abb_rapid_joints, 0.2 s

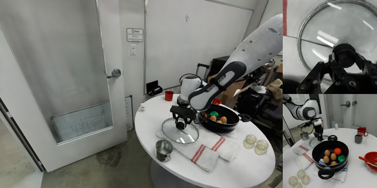R joints 15 67 -3 -85 3 152 83, 651 140 51, 0 0 -100, 94 33 0, 46. Camera 334 707 582, 72 -53 -45, -59 -81 1
MoveAbsJ [14.6,66.5,-2.7,-85.0,2.8,152.0,82.5], vmax, fine, tool0;
g_MoveTo 46.0;

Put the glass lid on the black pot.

MoveAbsJ [16.3,64.9,-2.9,-82.8,2.8,147.8,84.1], vmax, fine, tool0;
g_MoveTo 5.1;
